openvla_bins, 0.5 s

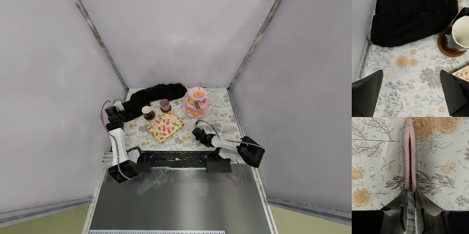R 190 152 991, -7 -25 97, 99 -13 3, 12. L -381 -7 860, -17 -39 91, 97 -21 10, 85. Camera 961, -2 -49 -87

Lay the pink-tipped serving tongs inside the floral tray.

79 104 113 126 89 61 14 128 128 128 128 128 128 251
